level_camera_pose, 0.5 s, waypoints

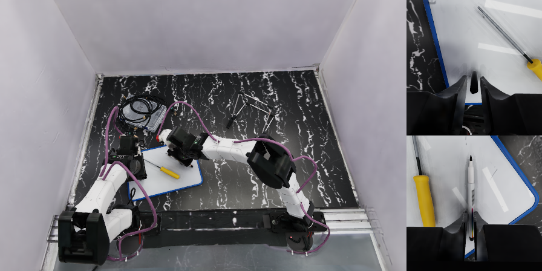R -106 947 429, -47 85 26, 48 0 88, 9. L -272 935 356, -8 93 35, 98 1 20, 22. Camera 968, -2 87 50, 100 2 0
R474737357453585526548500588009 L432734339492593535598501520022

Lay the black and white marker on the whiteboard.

R473737357454585525548500588000 L432733340492593537598500520044
